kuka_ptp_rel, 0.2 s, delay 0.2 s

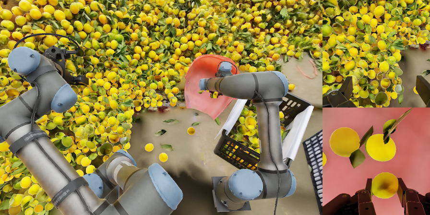R joints -86 -147 -81 -42 90 22, 723 -413 35, 0 0 -100, -33 -94 0, 36. L joints -46 -55 -110 -85 70 39, 378 376 609, 47 -2 -88, 0 -100 2, 87. Camera -159 30 1239, 55 -2 -84, -3 -100 0

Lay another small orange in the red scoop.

R: GRIP(36.8)
